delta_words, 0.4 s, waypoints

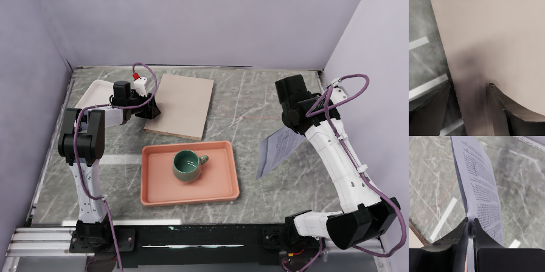R 305 681 487, 55 62 56, 54 24 -80, 8. L -192 932 700, 50 56 66, 86 -26 -43, 53. Camera 966, 2 85 52, 100 -2 0

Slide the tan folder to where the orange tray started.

R close 8 L right 1 down 9 near 2 tipnear 1 tipleft 1 open 1
